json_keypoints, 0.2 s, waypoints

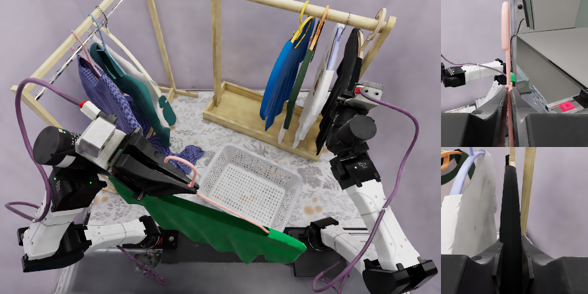R 317 -323 444, 91 -36 18, -37 -93 1, 16. L -30 87 607, -32 -89 31, -94 34 -1, 5. Camera -177 31 961, 52 2 -85, 2 -100 -1
{"right": {"points": [206.9, -279.1, 422.0, 323.3, -305.7, 443.7, 310.0, -339.3, 444.1]}, "left": {"points": [8.9, 194.4, 570.1, -41.6, 91.3, 607.2, -18.4, 83.0, 607.4]}}

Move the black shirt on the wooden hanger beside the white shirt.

{"right": {"points": [216.9, -282.2, 415.1, 330.5, -313.0, 440.5, 323.6, -331.8, 440.4]}, "left": {"points": [8.7, 194.6, 570.1, -39.7, 90.8, 607.1, -20.9, 84.0, 607.3]}}
